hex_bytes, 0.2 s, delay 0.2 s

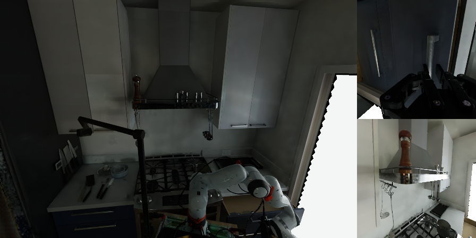R 660 1123 953, -12 48 87, -5 -88 47, 22. Camera 1051, 0 29 96, 100 -1 0

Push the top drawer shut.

8008558A07F280B7FBFFC
